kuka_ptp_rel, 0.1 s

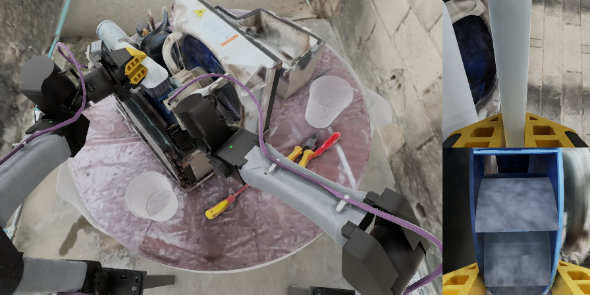R joints 51 114 92 -13 6 4, 372 125 186, 59 57 -57, 69 -72 0, 44. L joints 3 91 60 34 51 -100, 445 200 320, 66 -75 4, 7 11 99, 8. Camera 49 -21 736, 43 8 -90, 8 -100 -5

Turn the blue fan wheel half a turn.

R: PTP_REL {A1 -0.13, A2 2.25, A3 5.59, A4 -2.99, A5 -0.06, A6 -0.07}
R: GRIP(41.1)
L: PTP_REL {A1 0.03, A2 0.04, A3 0.02, A4 -0.09, A5 0.01, A6 -0.01}
L: GRIP(0.0)
